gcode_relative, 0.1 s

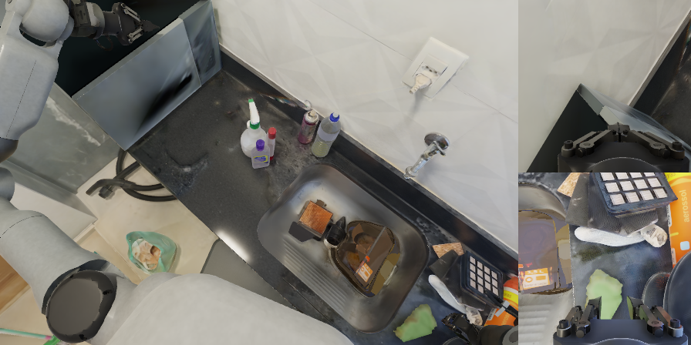R 213 -511 119, 10 -10 -99, -39 -92 5, 36. L 634 477 355, 75 -27 -60, -66 -33 -67, 0. Camera 123 -26 935, 34 14 -93, 37 -93 0

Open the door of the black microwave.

T1 G91 G1 X1.1 Y0.7 Z-0.1 A0.1 B-0.2 C0.0 S35.7
T2 G91 G1 X1.6 Y0.8 Z-0.1
